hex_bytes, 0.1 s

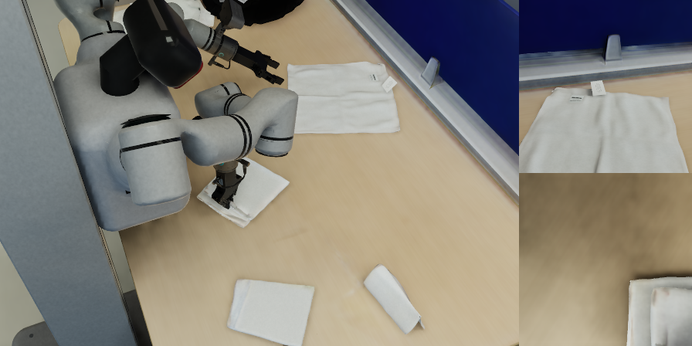R -74 1060 871, 0 100 1, 56 0 83, 9. L 43 939 1216, 82 56 10, 14 -2 -99, 64. Camera 1082, 0 74 67, 100 0 0

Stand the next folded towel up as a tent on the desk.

803803807800800800FFF800800800800800800000
